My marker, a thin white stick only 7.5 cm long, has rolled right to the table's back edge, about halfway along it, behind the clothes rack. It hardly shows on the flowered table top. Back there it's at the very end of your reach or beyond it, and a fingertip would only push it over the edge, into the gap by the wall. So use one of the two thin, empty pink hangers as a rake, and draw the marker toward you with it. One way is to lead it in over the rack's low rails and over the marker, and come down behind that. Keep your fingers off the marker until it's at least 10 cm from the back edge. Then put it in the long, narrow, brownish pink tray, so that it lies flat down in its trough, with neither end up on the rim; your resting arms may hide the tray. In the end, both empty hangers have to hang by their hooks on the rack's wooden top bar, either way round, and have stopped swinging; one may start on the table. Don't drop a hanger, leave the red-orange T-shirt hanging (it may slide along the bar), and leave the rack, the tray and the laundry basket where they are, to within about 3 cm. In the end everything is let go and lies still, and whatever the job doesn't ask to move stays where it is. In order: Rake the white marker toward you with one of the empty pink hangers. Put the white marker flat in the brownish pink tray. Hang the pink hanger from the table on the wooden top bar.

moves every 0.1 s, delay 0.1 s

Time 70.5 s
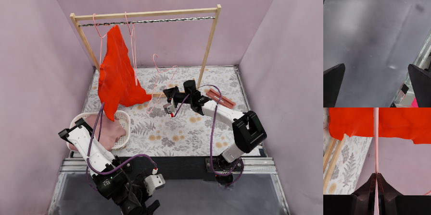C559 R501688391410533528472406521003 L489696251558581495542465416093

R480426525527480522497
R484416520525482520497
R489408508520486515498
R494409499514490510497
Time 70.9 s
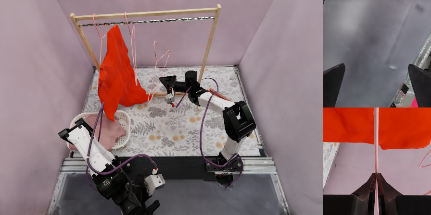C559 R496673402403512520488401500003 L489696251558581495542465416093

R498417494507493505497
R500426494502495502497
R503440494499497500497
R504451495498498500497
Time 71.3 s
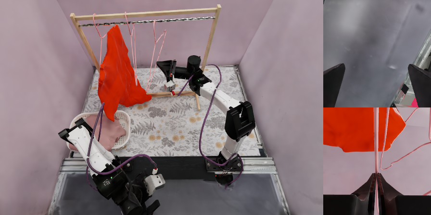C559 R493646404401503515496401487003 L489696251558581495542465416093

R504475495496498499497
R503492496496498499497
R503502497496499499497
R502502498497499499497
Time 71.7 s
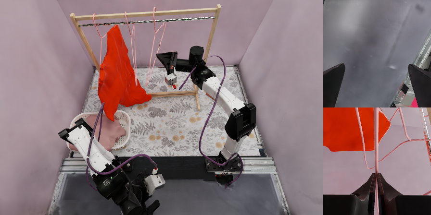C559 R494637403401503514495401488003 L489696251558581495542465416093

R502499498
R502497498
R502495498
R502494498
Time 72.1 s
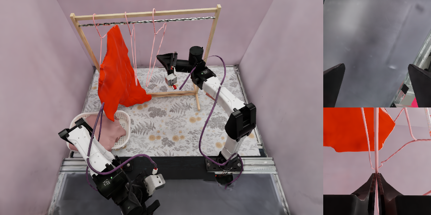C559 R494638403401505514494401491003 L489696251558581495542465416093

R501494498
R501494498
R500494498
R500495498
